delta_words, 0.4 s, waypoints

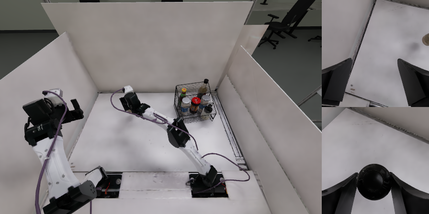R -235 681 600, -48 38 79, 85 -1 53, 61. L -466 512 381, -25 46 85, 96 0 28, 92. Camera 850, -1 77 63, 100 1 0

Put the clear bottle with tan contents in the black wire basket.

R left 2 down 6 away 1 tipaway 0 close 38 L right 1 tipaway 0
